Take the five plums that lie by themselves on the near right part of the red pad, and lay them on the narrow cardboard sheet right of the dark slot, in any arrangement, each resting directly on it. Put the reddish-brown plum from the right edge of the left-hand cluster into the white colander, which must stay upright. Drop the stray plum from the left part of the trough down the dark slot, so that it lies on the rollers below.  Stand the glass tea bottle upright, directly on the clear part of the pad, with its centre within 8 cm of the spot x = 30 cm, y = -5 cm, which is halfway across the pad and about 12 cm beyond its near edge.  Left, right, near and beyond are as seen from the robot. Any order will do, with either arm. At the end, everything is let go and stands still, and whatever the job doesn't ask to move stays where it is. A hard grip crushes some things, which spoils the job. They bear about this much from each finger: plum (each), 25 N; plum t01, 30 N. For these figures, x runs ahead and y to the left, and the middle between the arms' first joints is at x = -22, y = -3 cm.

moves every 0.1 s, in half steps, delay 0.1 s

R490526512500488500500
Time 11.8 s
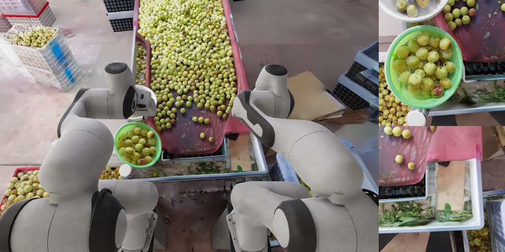C557 R575698384501600501600499501078e574614269 L448697385500600503600501498078e448615267

R477550524500476500500
R472564532500476500500
R476558532500476500472
R479552529500474500472
R474558530500474500485
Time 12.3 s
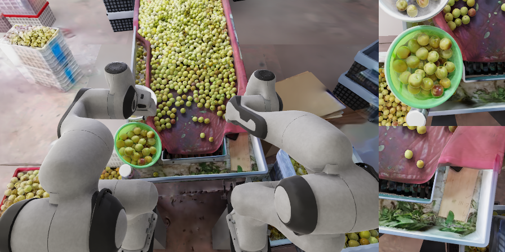C557 R568712390501600501597499525043e575610282 L448697385500600503600501498078e448615267

R474560532500476500507
R476558532500476500500
R476556532500474500500
R476558532500474500500
R474558530500474500500
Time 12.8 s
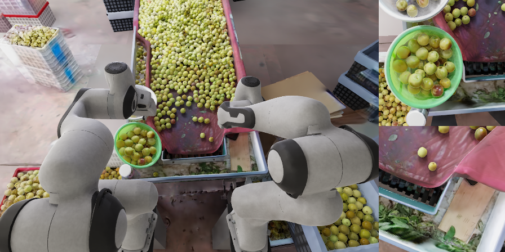C557 R561727397501600501588499548049e574608302 L448697385500600503600501498078e448615267

R476558532500474500500
R476556532500474500500
R476558532500474502500
R474558532500476502500
R472558532500476500500
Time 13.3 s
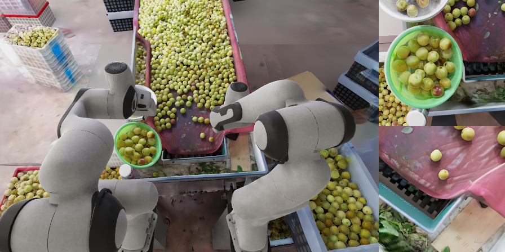C557 R555743405501600500574499568049e570611322 L448697385500600503600501498078e448615267

R472558532500474500500
R474558530500474500500
R476558532502474500500
R474558532502474500500
R474560532500476500500
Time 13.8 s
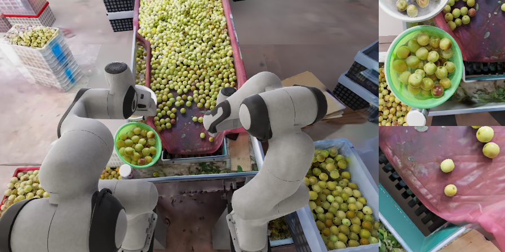C557 R547758412500600501554499584049e565619340 L448697385500600503600501498078e448615267

R476560532498474500500
R476558532500474500500
R476558532500476500500
R474558530500474500500
R474558532500474500500
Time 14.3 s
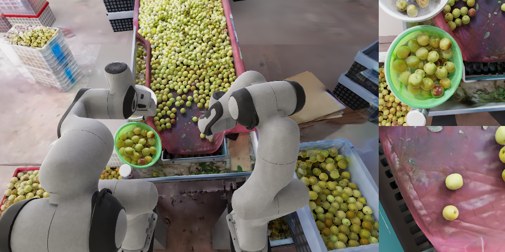C557 R540773419501600500532500595049e561631355 L448697385500600503600501498078e448615267

R476558530500476502500
R479560529500476500500
R479558529500476500500
R485534518502486500500
R487528514500488500500
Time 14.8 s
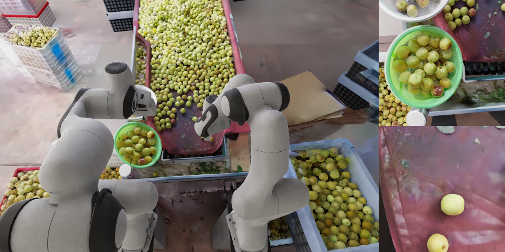C557 R535788425500600500513500599049e559643366 L448697385500600503600501498078e448615267

R489528514500486500500
R489530514500490500500
R492528511500490500500
R495518507500490500500
R494520509500492500500
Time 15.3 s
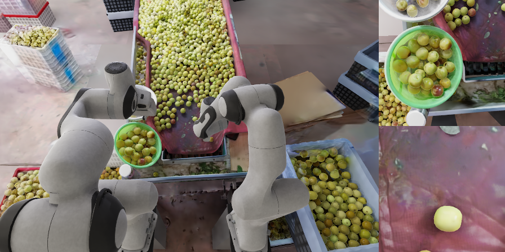C557 R533793427500600500502500600049e558649369 L448697385500600503600501498078e448615267

R495520507
R497516508500494500500
R497514506500494500500
R497510504
R497510504500496500500
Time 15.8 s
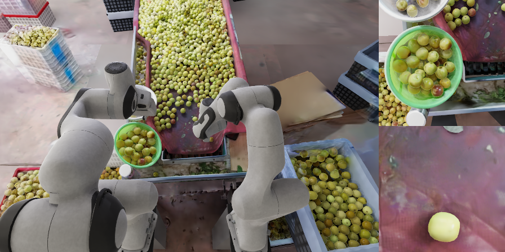C557 R532797429500600500498500600049e558653371 L448697385500600503600501498078e448615267

R497512504500494500500
R500512502
R500506502
hold
hold
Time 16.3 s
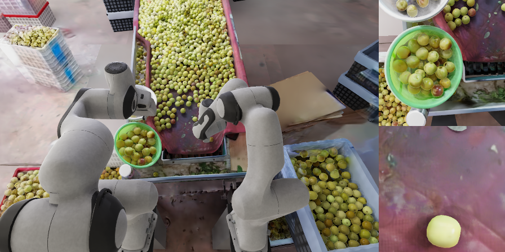C557 R531799429500600500495500600049e557655372 L448697385500600503600501498078e448615267

hold
hold
R498520500
R496534499
R494542501
R493528503
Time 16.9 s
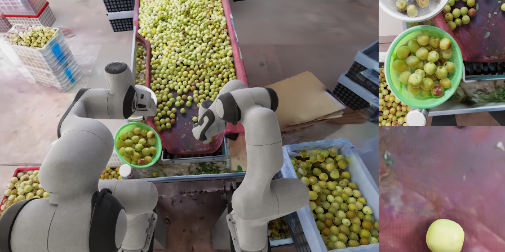C557 R531804428500600499495501600049e557658373 L448697385500600503600501498078e448615267

R495518503
R497516504
R500520502
R499514504
R498510502
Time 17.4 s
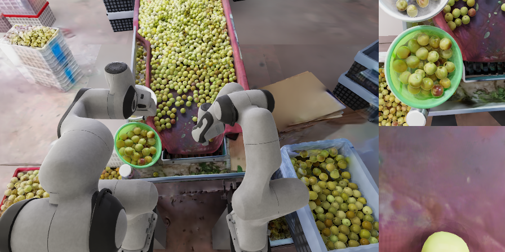C557 R530808429500600499495501600049e556662375 L448697385500600503600501498078e448615267

R498512502
R498518502
R499514504
R499506504502500500482
R500500502502500500482
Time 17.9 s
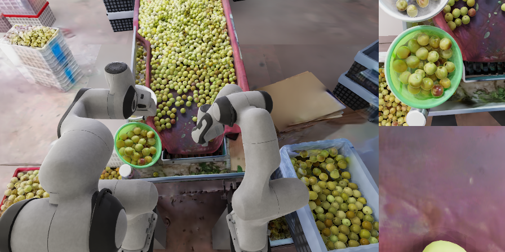C557 R530810429500600500495500600038e556664376 L448697385500600503600501498078e448615267

R500500500500500500493
hold
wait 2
R505462495496500499500
R510424490492500499500
R522404478492500499500
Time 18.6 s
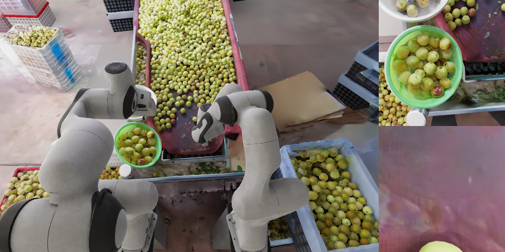C557 R531804428501600498495503600033e558659374 L448697385500600503600501498078e448615267

R531418465492500501500
R541446451491500503500
R546448449491500503500
R547454452492500501500
R541464451492500501500
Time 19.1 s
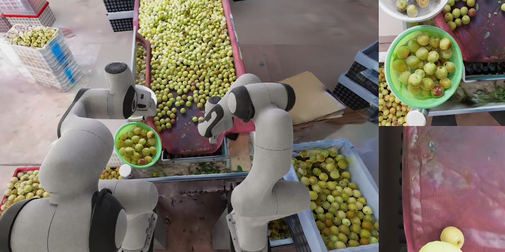C557 R542787417501599490495510599033e566642366 L448697385500600503600501498078e448615267

R541476452494500501500
R545478453494500501500
R547480452494500501500
R545484451494500501500
R545488451494500501500
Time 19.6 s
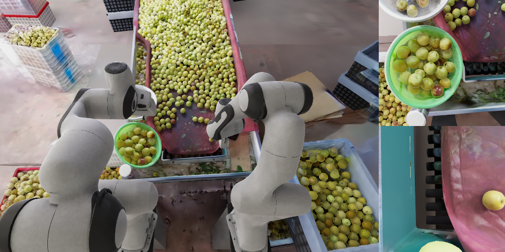C557 R554782405502599483495517599033e573633359 L448697385500600503600501498078e448615267

R545490451494500501500
R546498449496500501500
R545506451496500501500
R545520453494500501500
R544526459494500501500
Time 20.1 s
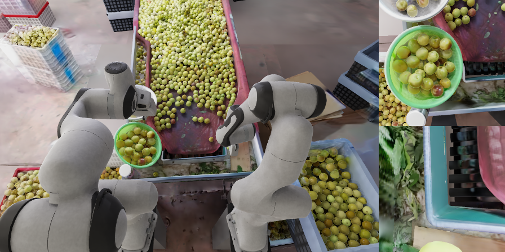C557 R566782391501597477496523597033e578631357 L448697385500600503600501498078e448615267

R537542466496500501500
R532552469496498499500
R525562476494498499500
R519562487494500499500
R509538497
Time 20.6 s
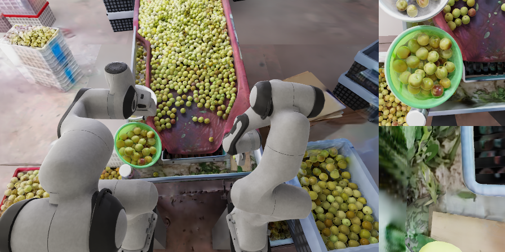C557 R574796383501596471495529596033e582639363 L448697385500600503600501498078e448615267

R506532499
R504530499498500500500
R503534496
R502530502
R502520502500498500500
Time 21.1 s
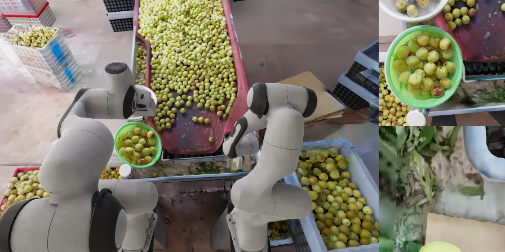C557 R575803382501595470496530595033e582647369 L448697385500600503600501498078e448615267

R502522500
R502522502498500500500
R502516502
R502514502
R500510502
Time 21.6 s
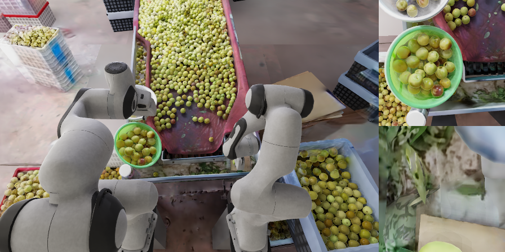C557 R576808382501595468495532595033e583651371 L448697385500600503600501498078e448615267

R500512502
R500514502498500500500
R500512502
R501506504
hold
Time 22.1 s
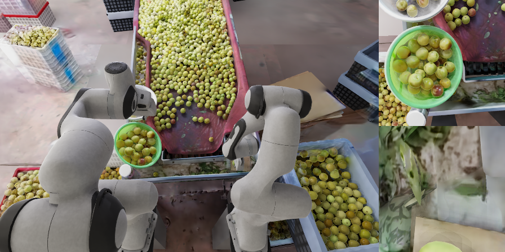C557 R576810382501595467495533594033e583653372 L448697385500600503600501498078e448615267

hold
hold
R500496500500500500509
R500494500500500500509
R498460502504500499506
R498428502508500499500
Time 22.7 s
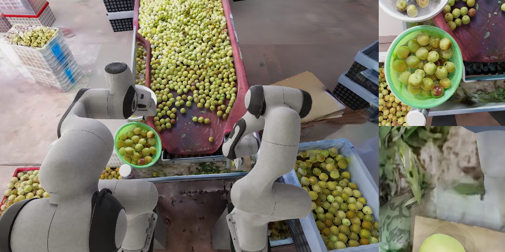C557 R576808382501595468495532595040e582649370 L448697385500600503600501498078e448615267

R488398510512500500500
R481396517512500502500
R469416535512500502506
R461434546510500502506
R454462551508500501505
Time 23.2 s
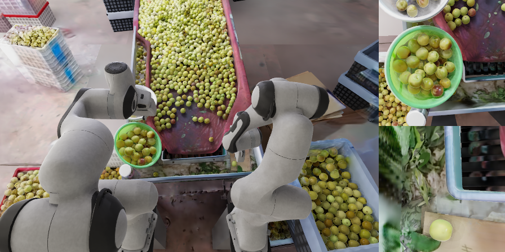C557 R570784390501598480495520598044e580632358 L448697385500600503600501498078e448615267

R456474551508502499500
R458488551508502499500
R456494551506500501500
R456502555506500501500
R457508557508500501500
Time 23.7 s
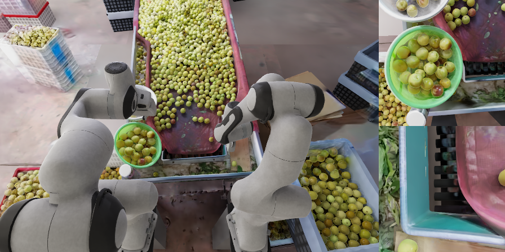C557 R558780404501599487495513599044e575631357 L448697385500600503600501498078e448615267

R456514553508500499500
R456518553508500499500
R462530552508500499500
R467538547508500499500
R483530527
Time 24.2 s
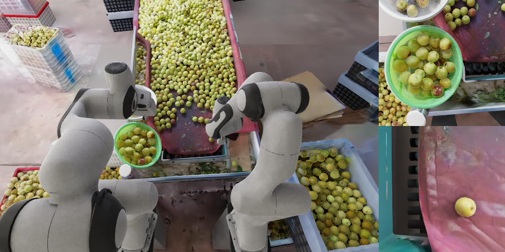C557 R548785417500600494495506600044e570638363 L448697385500600503600501498078e448615267

R487528518504500501500
R489528516506500501500
R491530515
R492528511
R496520509504500499500
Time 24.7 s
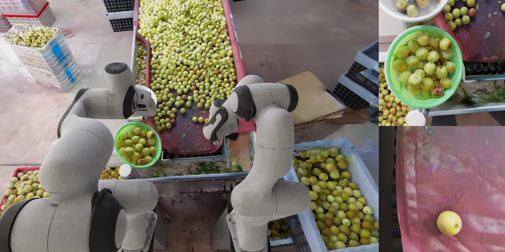C557 R545792421500600497495503600044e567645368 L448697385500600503600501498078e448615267

R499522508
R496522501
R497516504
R499514506504500501500
R499512504
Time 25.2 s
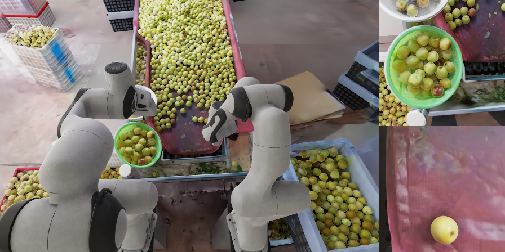C557 R544796422500600499495501600044e565649370 L448697385500600503600501498078e448615267

R500514500
R500514502
R499510504
R500506502
hold
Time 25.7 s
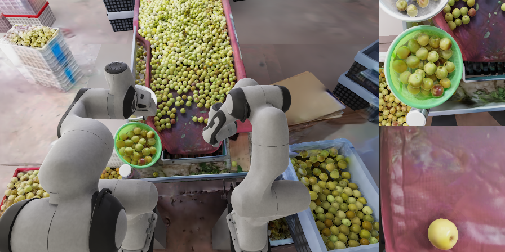C557 R544798422500600499495501600044e565652372 L448697385500600503600501498078e448615267

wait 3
R498518500
R498534500
R498532500
R497526504
R497518504
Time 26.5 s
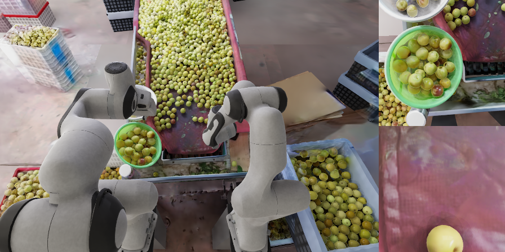C557 R544804421500600500495500600044e564656374 L448697385500600503600501498078e448615267

R496522501
R498520502
R498516502
R498516502
R498512502
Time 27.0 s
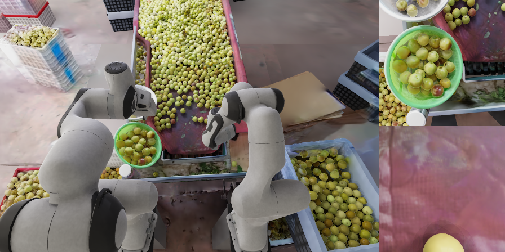C557 R543808421500600499495501600044e563659375 L448697385500600503600501498078e448615267

R497510504
R500510502
R500512500500502500483
R500508502502502500483
R499502504502500500493
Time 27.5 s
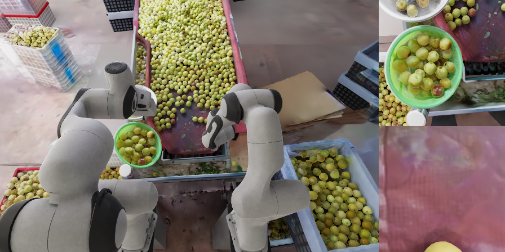C557 R543810422500600500496500600030e562660376 L448697385500600503600501498078e448615267

hold
hold
hold
R502464498
R505424497
R515390484494500499500
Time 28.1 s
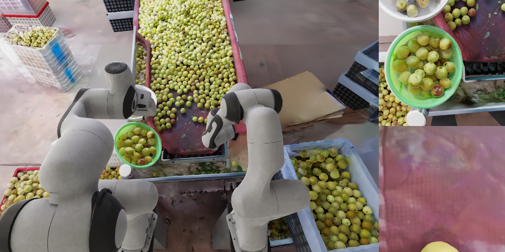C557 R543803422500600501495499600030e564655373 L448697385500600503600501498078e448615267

R525388474490500498500
R539414466490500500500
R544434461489500502500
R547458456489500502500
R548468458491498503500
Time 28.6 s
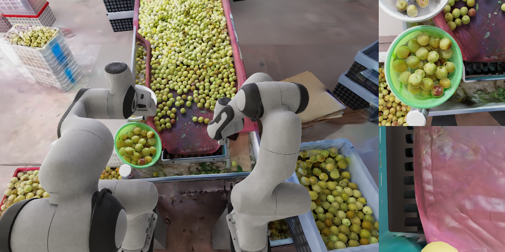C557 R553782414501600492496508600030e573636362 L448697385500600503600501498078e448615267

R549482454492498501500
R551490452492500501500
R552498457492500501500
R552502457492500501500
R552510457492500501500
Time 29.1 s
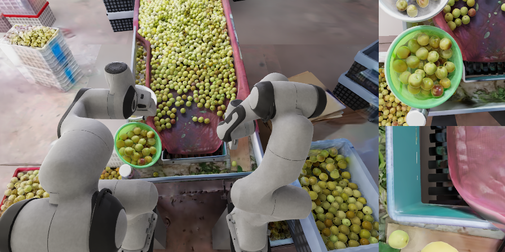C557 R567781403501599485496515599030e580631357 L448697385500600503600501498078e448615267

R552514457492500501500
R552516457492500501500
R550522458492498501500
R548528460492498501500
R545536465492500501500
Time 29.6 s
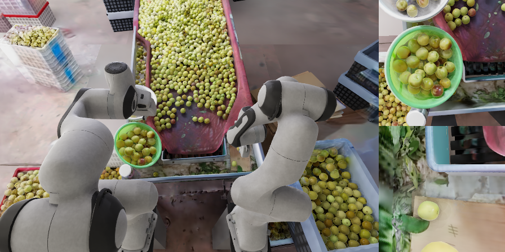C557 R581786391501597477495523597030e587633358 L448697385500600503600501498078e448615267

R542542467494500501500
R537550472494498499500
R531554477494498499500
R516534491
R509530496496500499500
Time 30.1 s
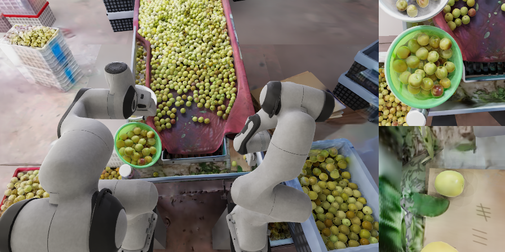C557 R590798384501596471495529596030e591642364 L448697385500600503600501498078e448615267

R507530495
R507532493496500501500
R504528499
R504518499498500500500
R502518498
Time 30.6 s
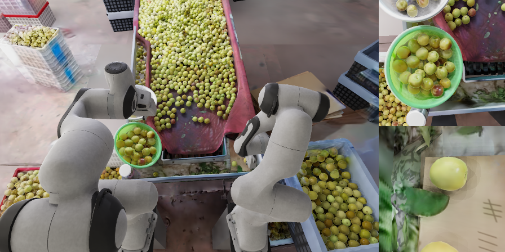C557 R591804383501595469496531595030e592648368 L448697385500600503600501498078e448615267

R502518498496500499500
R500516502
R500514500
R498510500
R500510500
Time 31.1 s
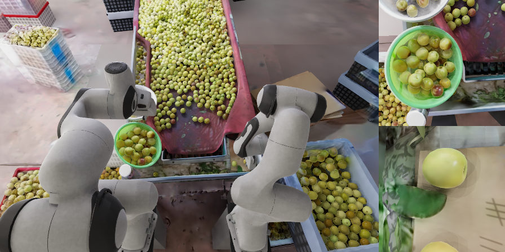C557 R591808383501594467496533594030e593651370 L448697385500600503600501498078e448615267

R502512500498500500500
R500510500
R500504502
hold
hold
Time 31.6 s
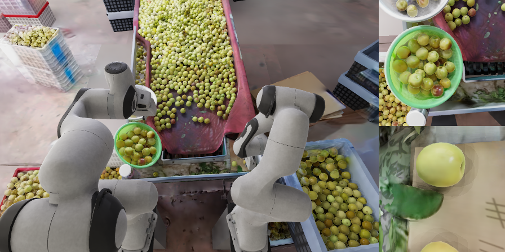C557 R592810383502594466496534594030e593653370 L448697385500600503600501498078e448615267

hold
R498496500500500500509
R498492500500500500509
R496456501502500500506
R495424503506500501500
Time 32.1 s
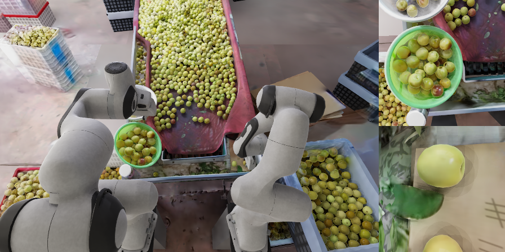C557 R591807383502594467496533594037e592648367 L448697385500600503600501498078e448615267

R487394516510500502500
R480390523510500502500
R464408542508500501515
R456426555508500501515
R453460559506500503508
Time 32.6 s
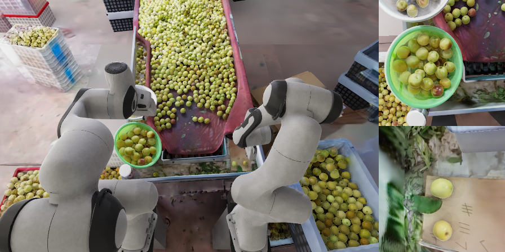C557 R584782393502597476495524597052e589632355 L448697385500600503600501498078e448615267

R460480554504500501500
R464490553504500501500
R460496556506500501500
R459502558506502501500
R459508558506502501500
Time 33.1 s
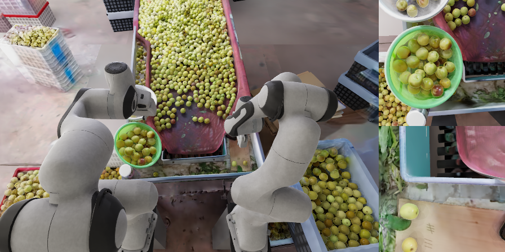C557 R574778407501598481495519598052e584631356 L448697385500600503600501498078e448615267

R460510556504500501500
R460510556504500501500
R461510558506500501500
R459510558506500501500
R462510556506500501500
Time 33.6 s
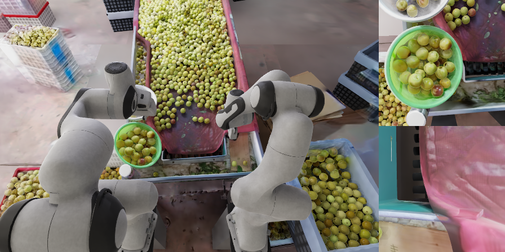C557 R563780422501599486495514599052e580637362 L448697385500600503600501498078e448615267

R459510558504500501500
R461512558506502501500
R461512558
R462514556506500501500
R461516558506500499500
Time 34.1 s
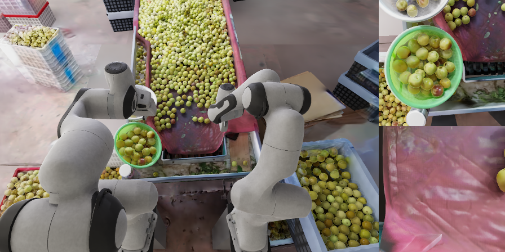C557 R552782437500600491495509600052e576645368 L448697385500600503600501498078e448615267

R462522556506500499500
R464528554504500499500
R468528553506500501500
R482518533
R488520524
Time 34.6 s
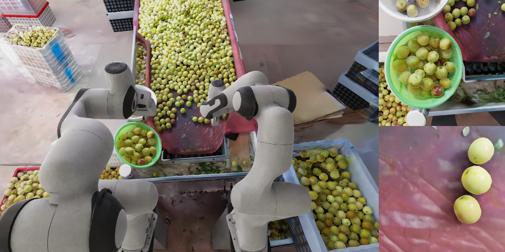C557 R543788450500600496495504600052e571655374 L448697385500600503600501498078e448615267

R488522524502500498500
R488522524
R491522515502500498500
R496518511
R496520513504500501500
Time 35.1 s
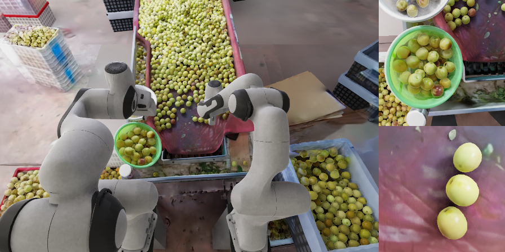C557 R540792454500600498495502600052e569660376 L448697385500600503600501498078e448615267

R496520509
R499516506
R501514506
R501510506
R502512502
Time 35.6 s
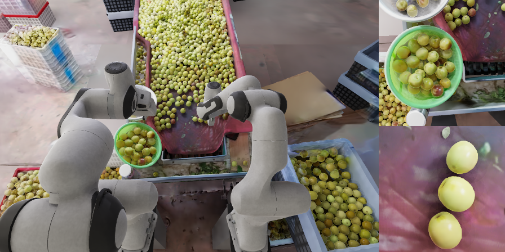C557 R539796455500600499495501600052e568664377 L448697385500600503600501498078e448615267

R502514502502500498500
R500512502
R500508502
hold
R504502503
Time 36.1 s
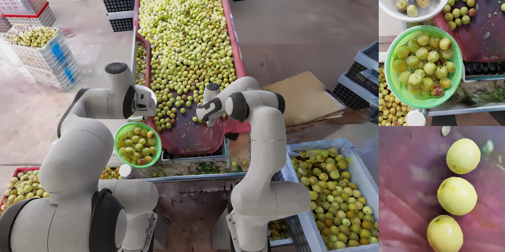C557 R539797455501600500495500600052e567666378 L448697385500600503600501498078e448615267

hold
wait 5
R498518502
R494534501
R492540501
R493524503
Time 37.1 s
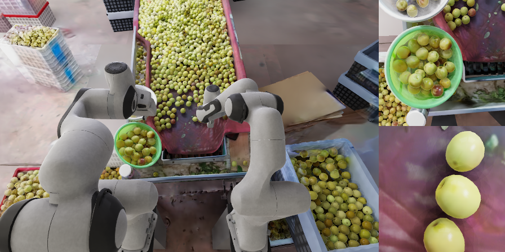C557 R538803455500600500495500600052e567669379 L448697385500600503600501498078e448615267

R497512504
R498512502
R498518498
R496512499
R498508502
